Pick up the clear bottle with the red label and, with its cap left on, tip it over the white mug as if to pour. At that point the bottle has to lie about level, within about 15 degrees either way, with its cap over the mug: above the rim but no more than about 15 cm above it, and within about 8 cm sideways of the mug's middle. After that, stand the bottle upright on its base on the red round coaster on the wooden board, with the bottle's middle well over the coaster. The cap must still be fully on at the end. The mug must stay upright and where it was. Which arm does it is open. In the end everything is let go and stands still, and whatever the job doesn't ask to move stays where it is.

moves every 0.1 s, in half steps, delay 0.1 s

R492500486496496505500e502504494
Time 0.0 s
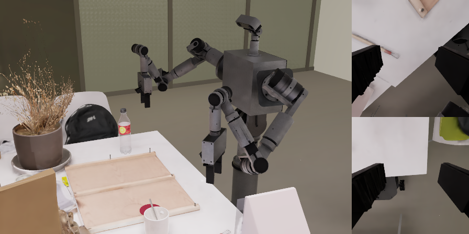C520 R461684803501600501467499594072e484665836 L540685594502600501540498592072e578666584

R472500449487486518500e506512479
R453494403475476531500e511520459
R440478370467468543500e515526444
R437454356466464551500e520528435
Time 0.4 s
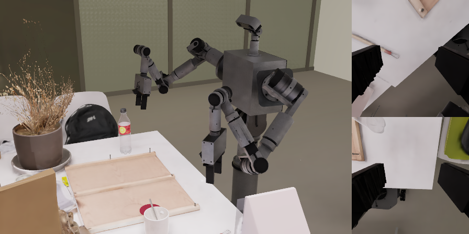C520 R451682785482597483451506587072e486668829 L540685594502600501540498592072e578666584

R442434359466468556500e522526431
R453422375470474553500e523522438
R469428407477480543500e521516450
R484450447486488527500e512508468
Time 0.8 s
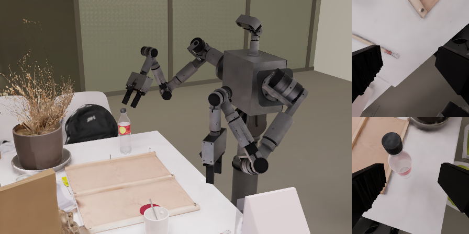C520 R440668760455578457433502574072e490673818 L540685594502600501540498592072e578666584

R495478479494496511500e505504487
R500494496
hold
hold
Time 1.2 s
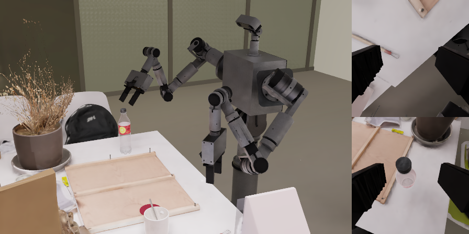C520 R440665757452575454432501573072e492674815 L540685594502600501540498592072e578666584

hold
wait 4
R499506491
R499512485
R503516482
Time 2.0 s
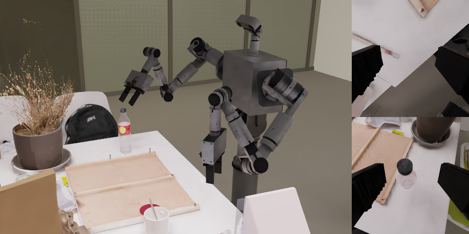C520 R440666756451575454432500573072e492674815 L540685594502600501540498592072e578666584

R502514484
R501512485
R500510487e498500510
R499512491e497500514
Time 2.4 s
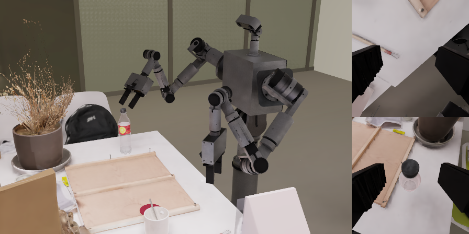C520 R440669752452575454432501573072e494675815 L540685594502600501540498592072e578666584

R495512496
R493510495
R493508495
R495508496
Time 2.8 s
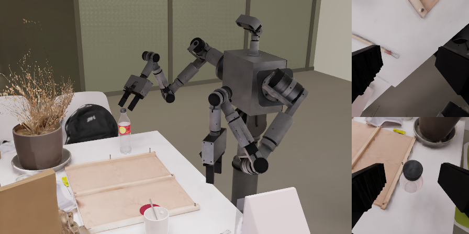C520 R439671751452575454432501573072e494676816 L540685594502600501540498592072e578666584

R497508497
R497506497
R497506497e494498511
R497506497e493496512
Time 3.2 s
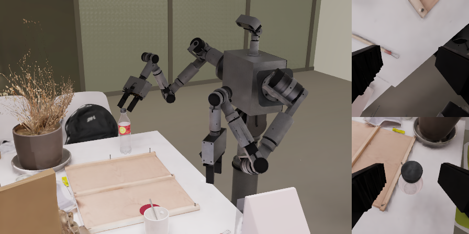C520 R438672750452575454432501573072e495676817 L540685594502600501540498592072e578666584

R496504499
R499504497
R499504497
R499504497
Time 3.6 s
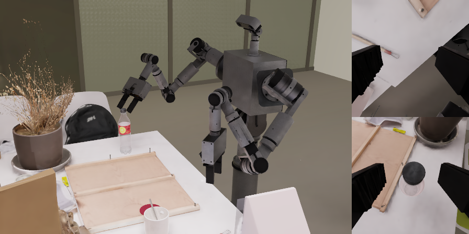C520 R437673750452575454432501573072e494676818 L540685594502600501540498592072e578666584

R496504499
R496504499
R499504497
R499504497
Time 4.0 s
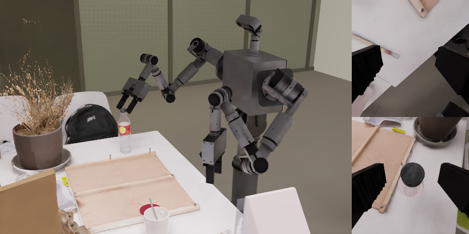C520 R437674749452575454432501573072e494676818 L540685594502600501540498592072e578666584

R498504499e494496511
R498504499e493496512
R496504499
hold
